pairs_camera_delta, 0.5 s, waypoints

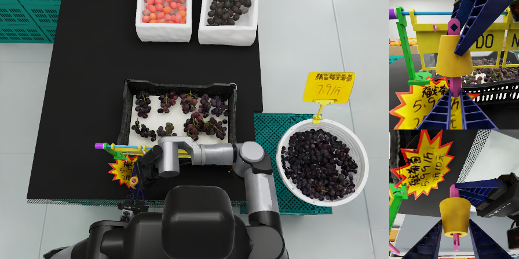R -234 202 1134, -48 40 78, 28 91 -30, 41. L -236 229 1197, 11 -97 21, 99 11 -2, 15. Camera 1394, 2 -29 -96

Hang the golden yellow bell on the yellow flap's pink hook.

R: position x=+0 y=+0 z=+1 rotation rx=+0.2 ry=-0.3 rz=+0.4 grip=+15 | L: position x=+0 y=+0 z=+0 grip=-15
